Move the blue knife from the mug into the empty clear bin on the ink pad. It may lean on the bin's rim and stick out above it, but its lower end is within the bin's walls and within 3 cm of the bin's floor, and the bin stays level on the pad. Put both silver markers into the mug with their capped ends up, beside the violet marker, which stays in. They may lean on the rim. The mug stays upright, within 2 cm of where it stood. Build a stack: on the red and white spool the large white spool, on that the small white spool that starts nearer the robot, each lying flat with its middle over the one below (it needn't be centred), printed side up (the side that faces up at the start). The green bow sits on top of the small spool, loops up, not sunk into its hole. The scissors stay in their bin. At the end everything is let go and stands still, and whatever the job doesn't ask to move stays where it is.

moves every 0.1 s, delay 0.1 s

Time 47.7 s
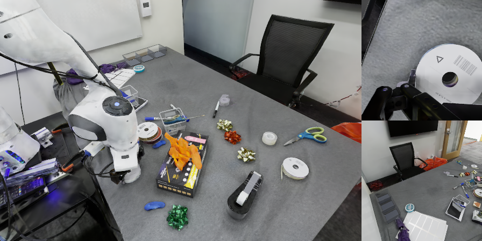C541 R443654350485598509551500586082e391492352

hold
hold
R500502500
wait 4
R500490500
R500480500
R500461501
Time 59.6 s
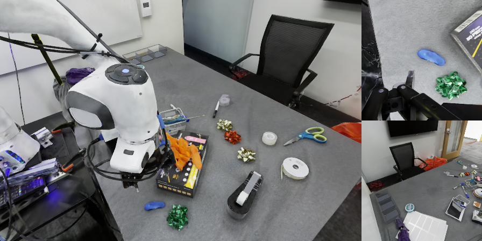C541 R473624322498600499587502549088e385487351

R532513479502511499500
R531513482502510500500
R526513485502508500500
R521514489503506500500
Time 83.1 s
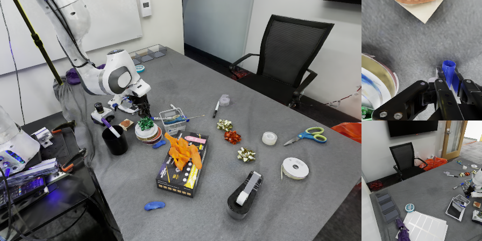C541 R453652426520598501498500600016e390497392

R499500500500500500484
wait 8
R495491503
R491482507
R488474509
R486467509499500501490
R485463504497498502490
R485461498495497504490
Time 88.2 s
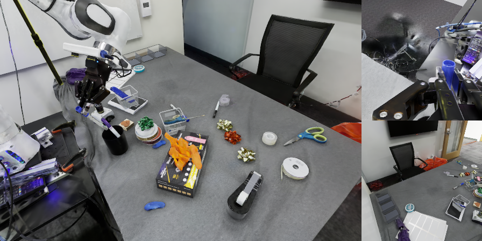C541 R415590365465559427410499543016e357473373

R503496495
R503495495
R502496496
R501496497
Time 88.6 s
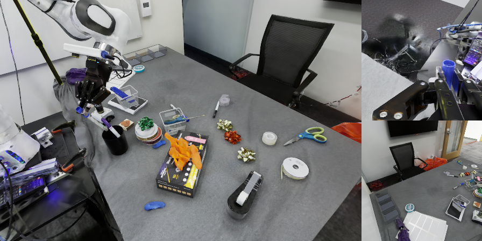C541 R416590364466558426409499542016e357473373

R500497498
R499497499
R499497499
R499498499
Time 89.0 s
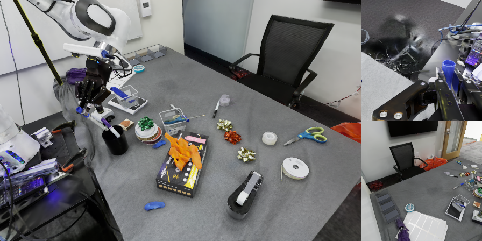C541 R416589364466558426409500541016e357473373

R499499499
hold
hold
hold
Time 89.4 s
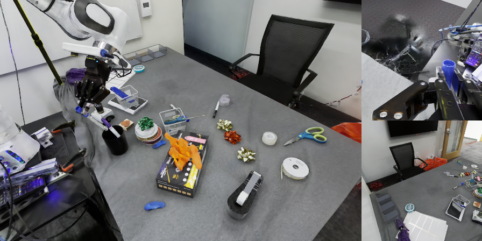C541 R416589364467558426409500541016e356473373

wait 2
R501511503
R502522505
R503534507
R504540507
R504535506
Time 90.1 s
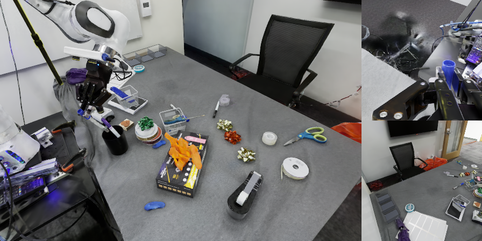C541 R416593365468559426408499540016e358474373

R504532506
R505528507
R506525507
R506521507
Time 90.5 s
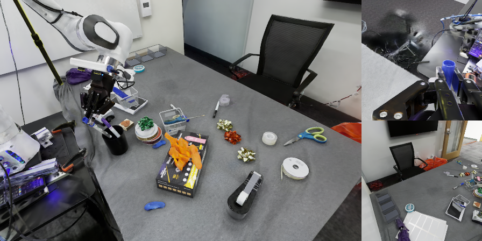C541 R416602366467559426408498539016e365476374

R507518507499502499490
R507516507499502499490
R507515506499502499490
R507514506498503499490
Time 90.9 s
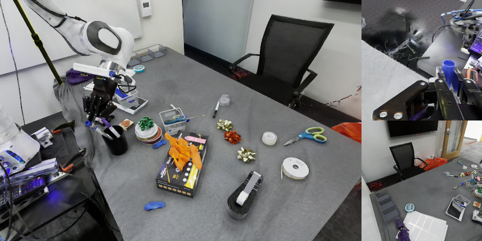C541 R416606366467559426408498539016e369477375

R506514506498503499490
R506515506498502499490
R506512505
R506510504
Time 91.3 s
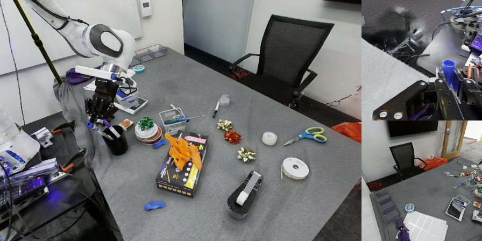C541 R417608367467559427408498539016e371478375

R505507504498502499490
R505506504498502499490
R505505504498502499516
R505505504498502499516
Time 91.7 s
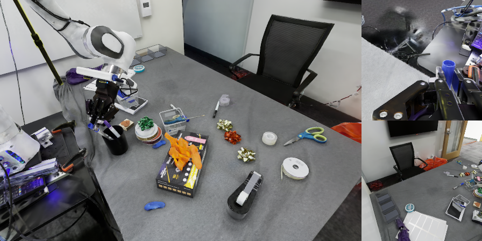C541 R417609367467559426408498539016e372479375

R504505503499502499516
R502503502499501500515
R501501500499501500506
hold
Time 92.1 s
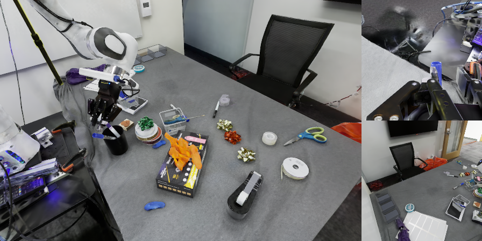C541 R418611368467559427409499541032e374480375

R499498499
R499497499
R499497499
R499497499
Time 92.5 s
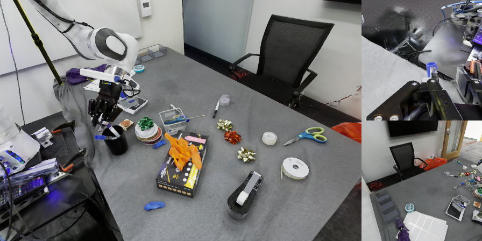C541 R418611368467559427409500541032e375480376

R499497499
R499498499
R499498499
hold
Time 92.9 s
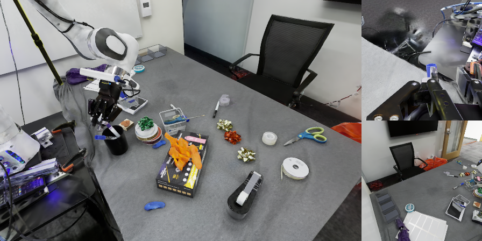C541 R418611368466559426409500541032e375480376

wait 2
R502492506
R505486512
R509478522501499500500
R512472530503498501500
R517477538507496502500
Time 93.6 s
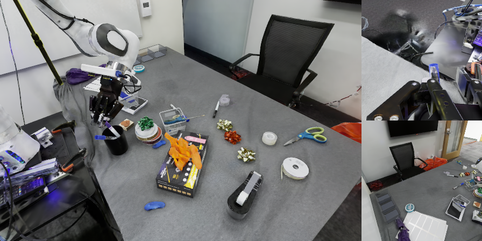C541 R421607371468558425409501540032e374480376

R522484541510493502500
R522491538511492503500
R524500536512491504500
R527507536514490504500
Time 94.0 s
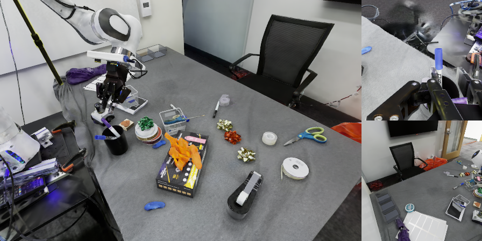C541 R428601381474563427406499533032e372480378

R527512535514490504500
R529519537516489504500
R532523539517487504500
R527522533515489504500
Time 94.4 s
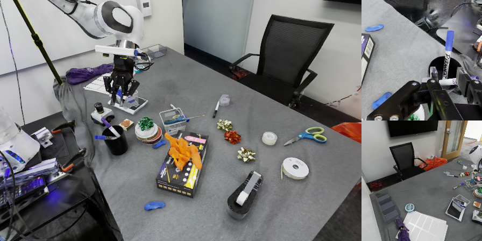C541 R436601390481571432403495522032e373480378

R529523533516488504500
R532523535517486504500
R527521529515488503500
R529521530515488503500
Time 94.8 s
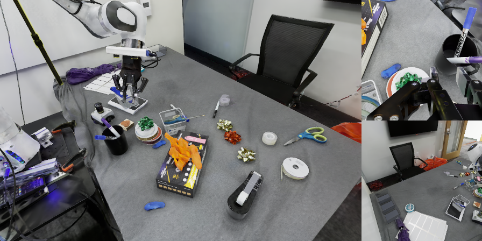C541 R444605399487579440401491509032e376482379

R531523532517486503500
R526520527514488503500
R528521528515487503500
R531523531517486503500
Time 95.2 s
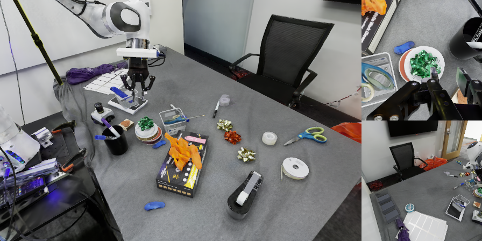C541 R451608406493585449401489495032e379483379

R526521527515489503500
R528522529516488503500
R531523532517486504500
R525521529515489503500
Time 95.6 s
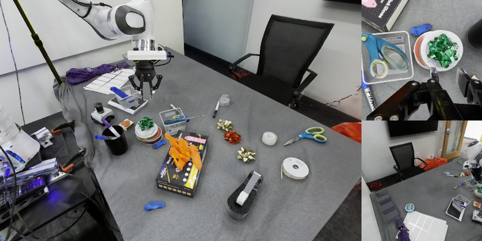C541 R459612412497591459402489481032e382485378

R527522531516488503500
R529524535517487504500
R526521532516489504500
R529523533517489504500
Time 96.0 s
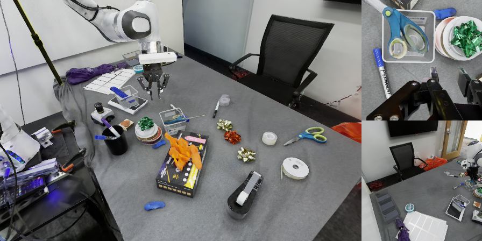C541 R467616419501595469406490468032e387489377

R531525535518488503500
R530524534517489503500e528525497
R530527534516490503500e530529498
R530527533515490503500
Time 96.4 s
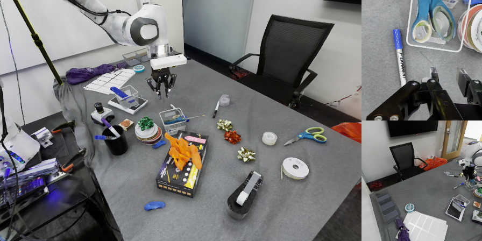C541 R474621426502598481411493456032e393494376

R529526530514491502500
R526525527513493502500
R520520522511495502500
R517518519509496502500
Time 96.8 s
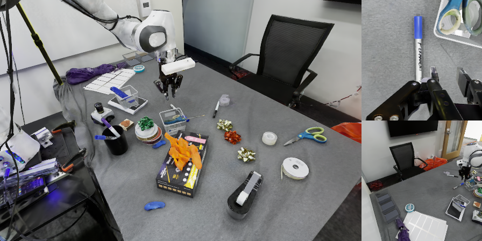C541 R481626432502599490415496448032e399500376

R514517517508497502500
R512516515508498502500
R511516514508498501500
R510515513508498501500
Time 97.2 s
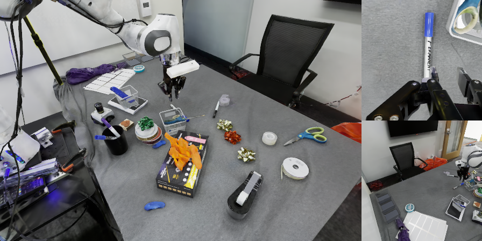C541 R484629435501600492417497445032e402504376

R510514513508498501500
R510514512507499501500
R509513512507499501500
R507511511507499501500
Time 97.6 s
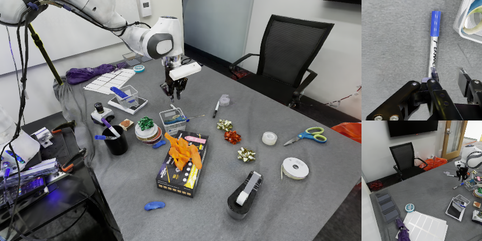C541 R486631436501600494418497443032e404507376

R505509510506500501500
R504508509506500501500
R504507508506500501500
R503506508506500501500
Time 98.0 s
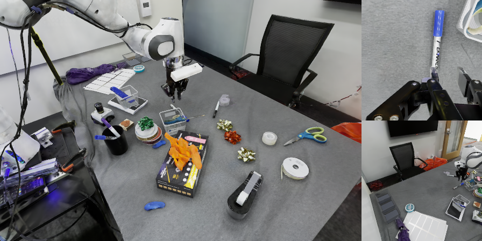C541 R487632437500600495418498443032e405508376

R503506506505500501500
R502504504503500500500
R501502503
R500500502
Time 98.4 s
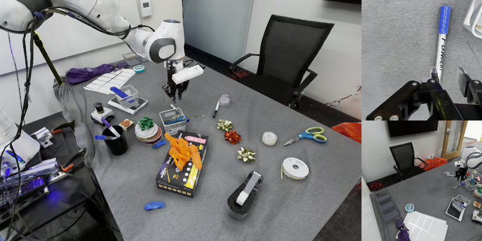C541 R488634438500600500418500443032e406509375

hold
hold
hold
hold
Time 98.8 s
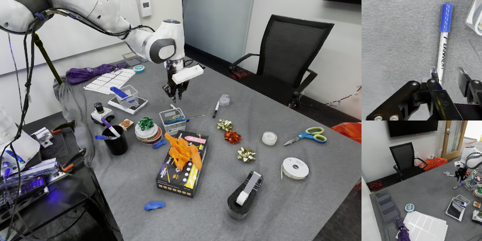C541 R488634439500600500418500443032e406510375

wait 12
R500512496499501500500
R501525494499502500500
R501524496
R502530498
R502531500501502500500
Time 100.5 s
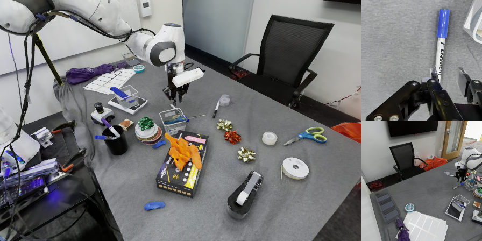C541 R488638437500600499418499443032e407511376

R504531501
R505529502
R506526503
R507523504
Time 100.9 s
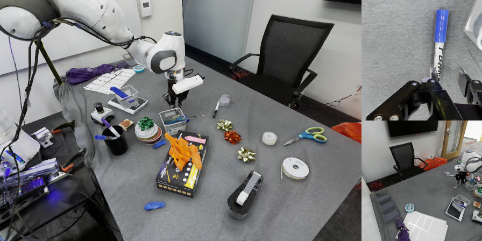C541 R487644435498600499417498444032e409514376

R507520505
R507518505
R507516505
R507516505
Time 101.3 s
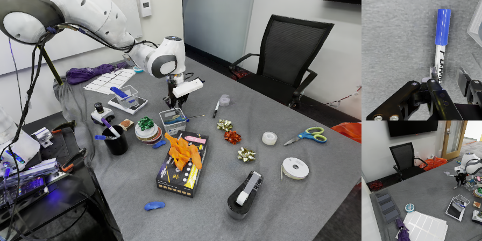C541 R487648435498600500417498444032e410516377

R507517505
R507515504
R507513504
R507511504
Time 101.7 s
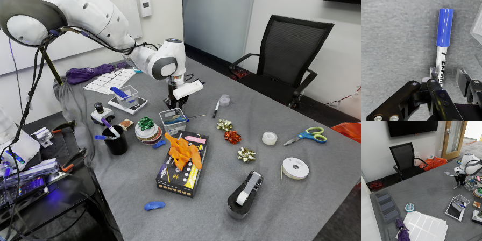C541 R487650435498600500417498444032e410518377

R507509504
R506509504
R505508504
R503506504
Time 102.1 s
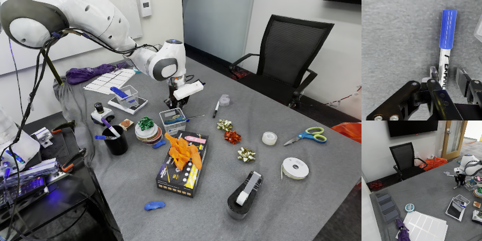C541 R488652436499600499417499444032e411519377

R502503503501501500468
R501501502501501500468
R499501501500501500470
R497502500500500501480
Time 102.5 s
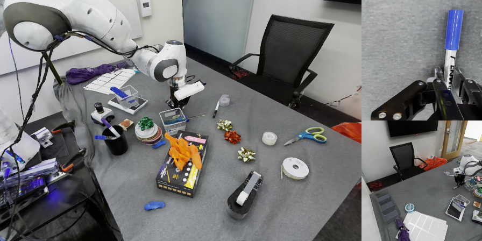C541 R489652436500600500416500445016e411520377

R497502500500500501488
R497502500500500501488
R497502500500500501488
R497502500
R497502500
R497502500
R497502500
R497502500
R497502500
R497502500
R497502500
R497502500
R497502500
R497502500
R497502500
R497491500
R497481500
R497463499
R498446497
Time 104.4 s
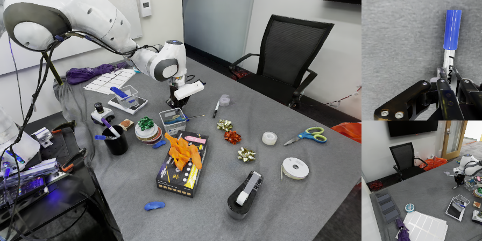C541 R489652438500600501416500445012e411520377

R496426492
R492413488
R488430488
R481430484
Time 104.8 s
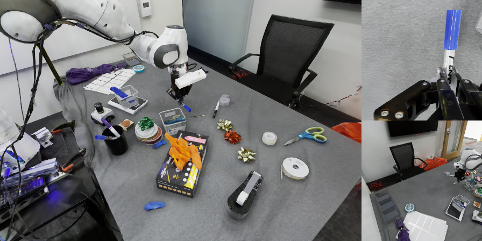C541 R492636439501600501416502446012e408513375

R476430481498498502490
R471425477495501503490
R467420472492505503490
R470439475492504503490
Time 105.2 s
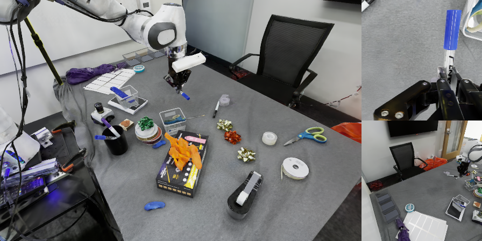C541 R490618436501600500415501448012e402503373

R467445474489509503490
R463450472485513504490
R460453469482516505490
R460452468481518504490
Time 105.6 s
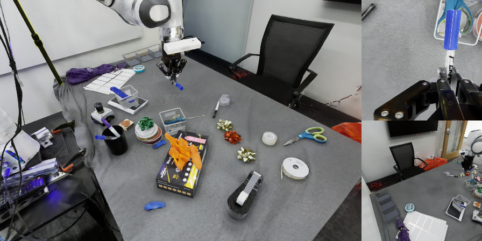C541 R484603430498599489411493456012e394494373

R461455466480518503490
R463458464479519503490
R464463463479519503490
R466466463479518502490
